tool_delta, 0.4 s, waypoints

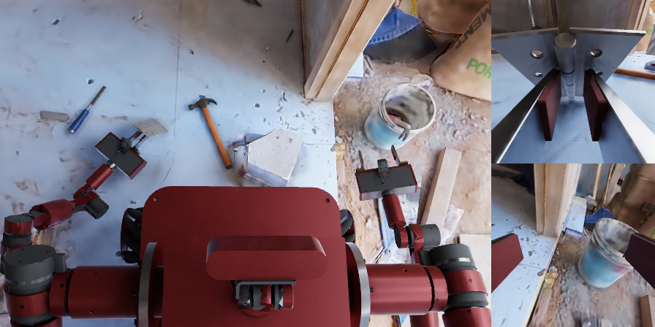R 474 1218 371, -2 37 93, 96 -25 12, 92. L -271 1410 486, 64 6 77, 77 0 -64, 19. Camera 1479, 6 96 26, 100 -6 0

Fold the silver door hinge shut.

R498498500 L460500460499467500499
